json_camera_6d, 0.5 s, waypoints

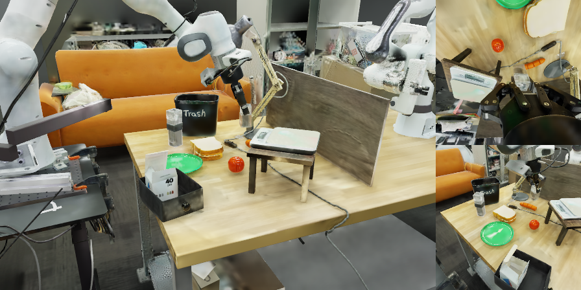R 95 -126 1295, 35 85 39, -7 -39 92, 38. Camera 576, 0 -93 -38
{"arm": {"position": [0.095, -0.126, 1.295], "rotation": [-0.933, 0.351, 0.075, -0.073, -0.391, 0.917], "gripper": 0.038}}

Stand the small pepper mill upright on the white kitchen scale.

{"arm": {"position": [0.145, -0.152, 1.213], "rotation": [-0.936, 0.348, 0.043, -0.095, -0.369, 0.925], "gripper": 0.020}}
